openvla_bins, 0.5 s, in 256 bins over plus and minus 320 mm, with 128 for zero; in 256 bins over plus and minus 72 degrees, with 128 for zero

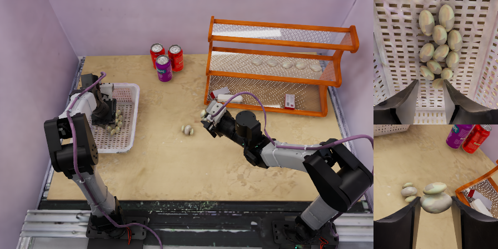R 70 -28 958, -71 -47 52, 58 -81 7, 42. L -307 0 1079, 3 20 98, 100 -2 -3, 35. Camera 963, -4 -51 -86

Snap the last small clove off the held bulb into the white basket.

128 128 128 134 130 124 0 138 108 92 129 132 129 103
